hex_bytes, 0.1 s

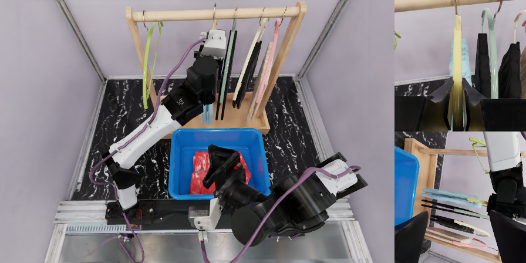R 36 499 197, -71 35 61, -18 -93 33, 85. L 39 468 546, 12 -4 99, 99 4 -12, 11. Camera 957, -1 87 50, 100 1 0

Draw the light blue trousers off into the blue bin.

80080080080080080006380180C7F9800800800FFF
